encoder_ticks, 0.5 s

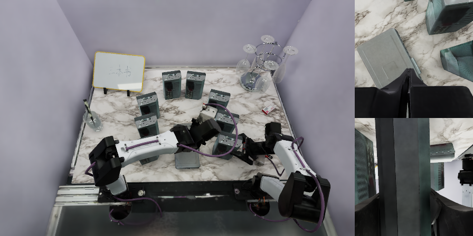R joints -13 62 29 -52 -44 97, 181 -196 100, 21 67 -71, -95 31 1, 59. L joints -68 94 74 -31 -31 -31, 226 -50 161, 69 -31 -66, -43 -90 -2, 3. Camera -146 61 940, 50 -1 -87, -2 -100 1
1896,2757,2378,1455,1542,3155,59,1275,3120,2895,1697,1695,1694,3

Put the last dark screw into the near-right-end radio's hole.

1896,2757,2378,1455,1543,3155,48,1219,3093,2920,1838,1583,1749,0
